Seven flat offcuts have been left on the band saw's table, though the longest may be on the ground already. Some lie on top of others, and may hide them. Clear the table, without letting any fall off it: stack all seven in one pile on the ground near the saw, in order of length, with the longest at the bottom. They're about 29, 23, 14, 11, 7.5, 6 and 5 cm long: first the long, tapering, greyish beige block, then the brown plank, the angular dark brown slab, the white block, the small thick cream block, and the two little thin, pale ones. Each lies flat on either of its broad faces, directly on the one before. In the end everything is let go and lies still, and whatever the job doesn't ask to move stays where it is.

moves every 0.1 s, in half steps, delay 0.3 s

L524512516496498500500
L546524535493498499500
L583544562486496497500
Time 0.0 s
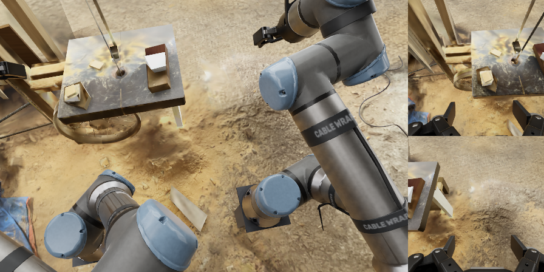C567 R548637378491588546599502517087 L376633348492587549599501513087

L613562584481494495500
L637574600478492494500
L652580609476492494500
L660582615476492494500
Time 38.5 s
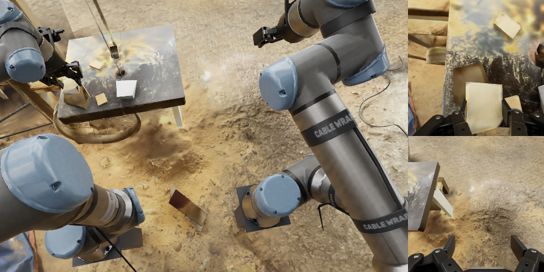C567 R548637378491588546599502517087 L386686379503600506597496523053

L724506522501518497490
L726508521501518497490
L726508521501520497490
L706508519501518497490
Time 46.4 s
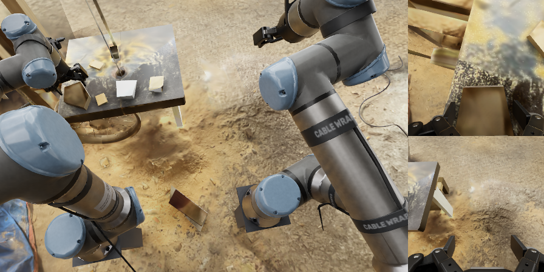C567 R548637378491588546599502517087 L376703385498600505591500541087

L504504499
hold
hold
hold
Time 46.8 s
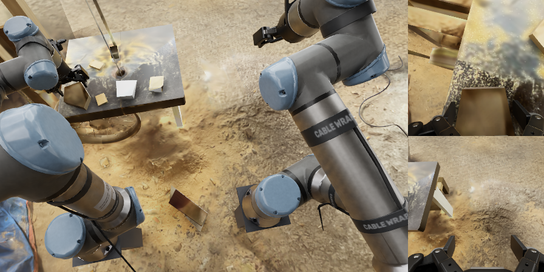C567 R548637378491588546599502517087 L377704385498600505591500541087

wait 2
L497498499
hold
L498496501500500500460
L498494501500500500460
L498490501500500500460
L498488501
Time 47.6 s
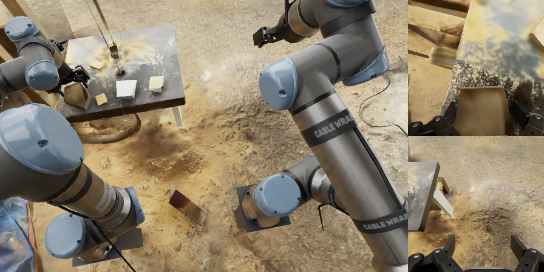C567 R548637378491588546599502517087 L377705385498600504591500541087

L498458505501500502460
L497428508501500502460
L522408502501500502460
L549394493501500502460
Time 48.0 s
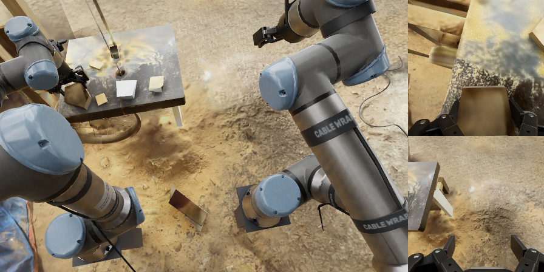C567 R548637378491588546599502517087 L377704385498600504591500541077

L600410471
L644428451
L678448433
L701462420
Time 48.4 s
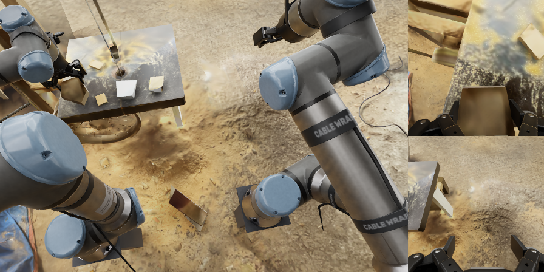C567 R548637378491588546599502517087 L379695385497600504591501541077

L711470413
L715474412
L716486409
L714496406
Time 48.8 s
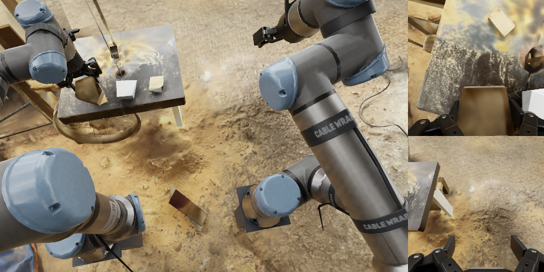C567 R548637378491588546599502517087 L399688378497600504591501541077

L708526400
L697552395502502499490
L672594392503510501490
L651626392503518503490
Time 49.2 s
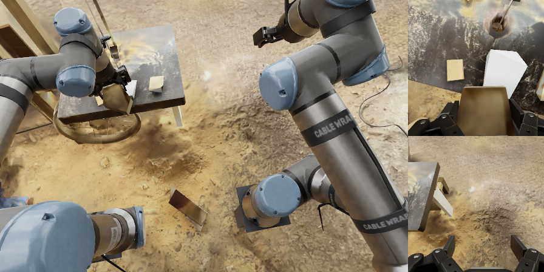C567 R548637378491588546599502517087 L425686367497600504591501541077

L616658397503524503490
L590682402506526504490
L564700407506526504490
L547710412506526504490
